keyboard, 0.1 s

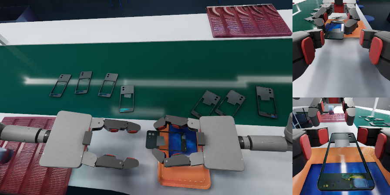R -19 558 120, -98 20 10, 10 0 100, 50. L -95 536 99, 92 39 -4, -6 4 -100, 106. Camera 615, -8 87 49, 100 10 0

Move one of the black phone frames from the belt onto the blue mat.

R> f1 w1 j1 x10
